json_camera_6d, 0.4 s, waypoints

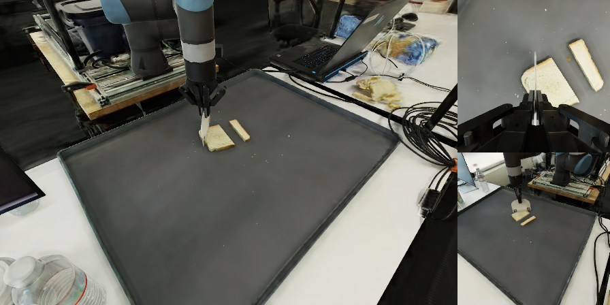R -69 -119 633, 0 70 72, 99 8 -8, 3. Camera 468, 1 -70 -72
{"arm": {"position": [-0.069, -0.119, 0.633], "rotation": [0.112, -0.712, 0.693, 0.994, 0.080, -0.079], "gripper": 0.003}}

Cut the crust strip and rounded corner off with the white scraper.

{"arm": {"position": [-0.070, -0.114, 0.640], "rotation": [0.109, -0.712, 0.694, 0.994, 0.079, -0.076], "gripper": 0.000}}
